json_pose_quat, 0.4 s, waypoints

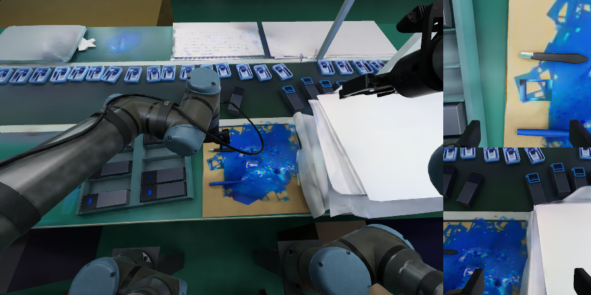R 378 -343 427, 50 1 -87, 3 -100 1, 88. L 388 28 151, 0 1 -100, 6 -100 -1, 88. Camera 72 -1 750, 47 -3 -88, -4 -100 1
{"right": {"position": [0.378, -0.343, 0.427], "rotation": [0.000, 0.966, 0.016, 0.257], "gripper": 0.088}, "left": {"position": [0.388, 0.028, 0.151], "rotation": [0.003, -1.000, -0.028, 0.001], "gripper": 0.088}}

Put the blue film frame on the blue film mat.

{"left": {"position": [0.390, 0.045, 0.189], "rotation": [0.003, -1.000, -0.028, 0.000]}}
